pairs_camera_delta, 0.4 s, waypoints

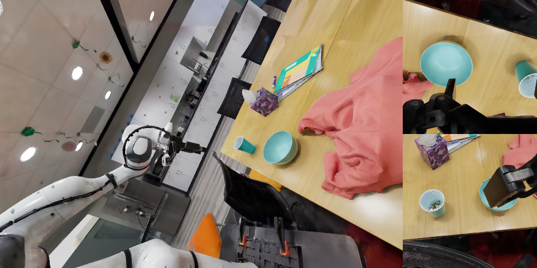R 12 82 716, 93 26 26, -31 19 93, 87. Camera 568, -88 -43 -22

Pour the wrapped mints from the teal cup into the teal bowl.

position x=+89 y=-29 z=+80 rotation rx=+31.3 ry=-3.3 rz=+29.2
